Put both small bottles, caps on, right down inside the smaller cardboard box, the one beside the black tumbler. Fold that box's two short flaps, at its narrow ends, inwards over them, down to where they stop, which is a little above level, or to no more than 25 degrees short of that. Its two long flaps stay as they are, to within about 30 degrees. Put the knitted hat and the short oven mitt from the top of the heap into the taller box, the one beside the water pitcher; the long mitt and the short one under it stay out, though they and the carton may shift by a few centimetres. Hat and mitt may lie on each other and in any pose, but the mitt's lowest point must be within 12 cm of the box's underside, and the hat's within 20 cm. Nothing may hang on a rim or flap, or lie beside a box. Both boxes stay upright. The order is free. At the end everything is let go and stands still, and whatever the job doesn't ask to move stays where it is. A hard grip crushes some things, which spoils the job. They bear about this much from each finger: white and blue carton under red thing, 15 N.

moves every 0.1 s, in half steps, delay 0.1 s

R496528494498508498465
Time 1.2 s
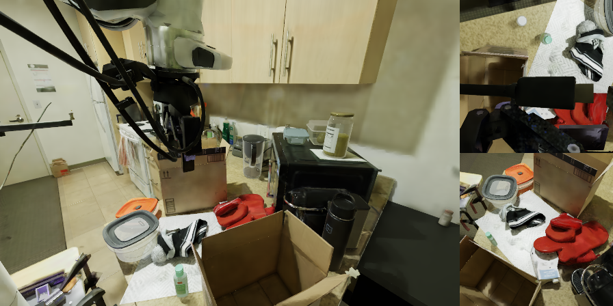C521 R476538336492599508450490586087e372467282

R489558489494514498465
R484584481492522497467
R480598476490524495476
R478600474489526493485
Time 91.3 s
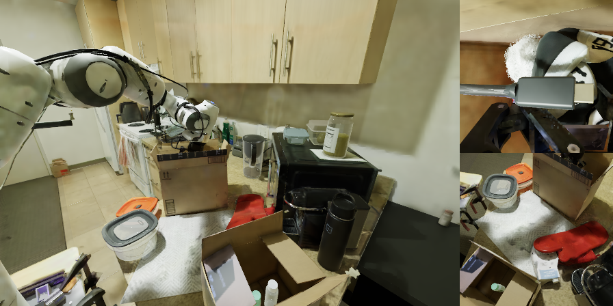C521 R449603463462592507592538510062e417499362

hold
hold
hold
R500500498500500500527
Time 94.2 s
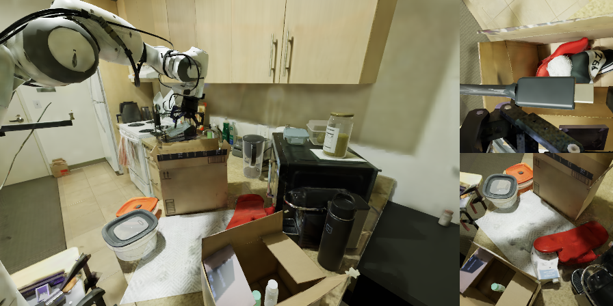C521 R448554465472596508596526512087e411487354

R513500491489506491500
R511502491489506493500
R509502493491506493500
R506500500494506495500
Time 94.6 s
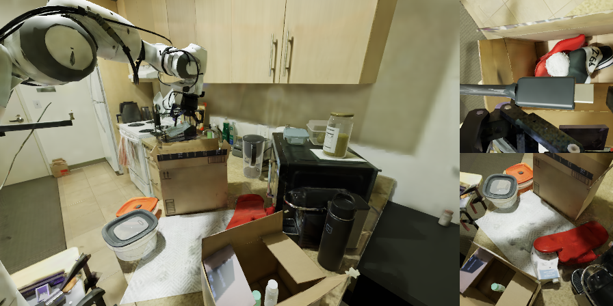C521 R449553464474596506596525511087e411486353

R504500504496504496500
R502500504
R502500504
hold
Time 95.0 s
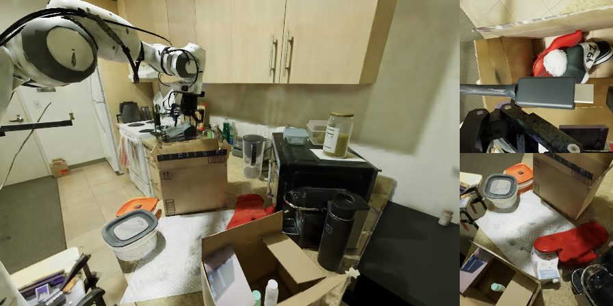C521 R449553464477597504597523508087e410487354

hold
hold
hold
hold
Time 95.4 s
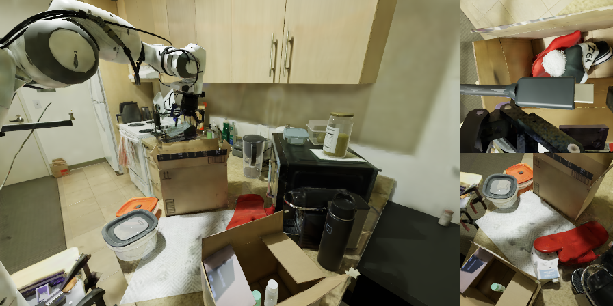C521 R450553464477597504597523508087e410488355

hold
hold
hold
hold
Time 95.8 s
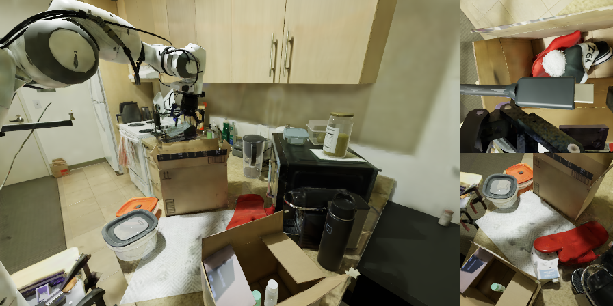C521 R450553464477597504597523508087e410488355

hold
hold
hold
hold
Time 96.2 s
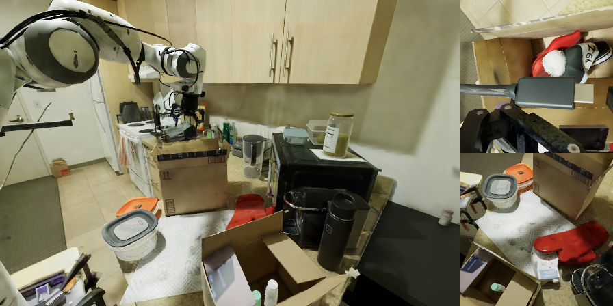C521 R450553464477597504597523508087e410488355

hold
hold
hold
hold
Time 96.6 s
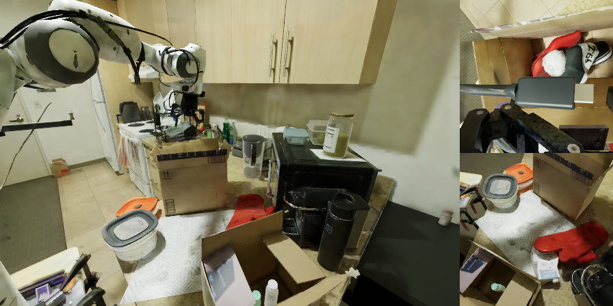C521 R450553464477597504597523508087e410488355

done
